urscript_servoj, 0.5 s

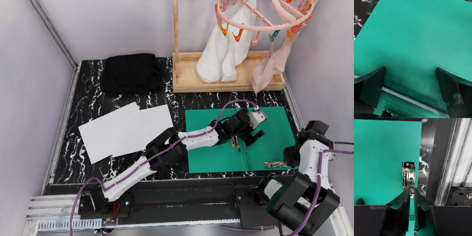R joints -40 63 36 -51 14 47, 123 -430 66, 0 -33 -94, -100 -3 0, 7. L joints -64 155 122 7 4 1, 298 -329 21, 33 -83 -44, -93 -37 1, 91. Camera -104 20 899, 48 -1 -88, -4 -100 -1
servoj([-0.6916, 1.0911, 0.6220, -0.8909, 0.2513, 0.8216]) # right
rq_move(236) # right
servoj([-1.1211, 2.7090, 2.1332, 0.1156, 0.0646, 0.0180]) # left
rq_move(2) # left

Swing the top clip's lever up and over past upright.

servoj([-0.2077, 0.9627, 0.5622, -1.0742, 0.5147, 1.3289]) # right
rq_move(247) # right
servoj([-1.1218, 2.7343, 2.1340, 0.1210, 0.0573, 0.0207]) # left
rq_move(0) # left
